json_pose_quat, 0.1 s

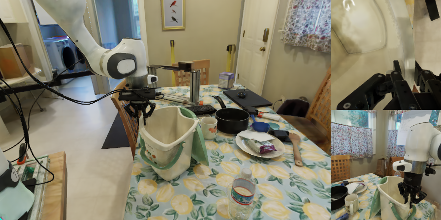R 474 181 194, 0 0 -100, -92 40 0, 19. Camera 296 -517 598, 35 83 -44, 91 -41 -5
{"arm": {"position": [0.474, 0.181, 0.194], "rotation": [0.001, -0.550, 0.835, 0.001], "gripper": 0.019}}

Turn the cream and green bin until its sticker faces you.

{"arm": {"position": [0.471, 0.180, 0.194], "rotation": [0.001, -0.551, 0.835, 0.003], "gripper": 0.000}}
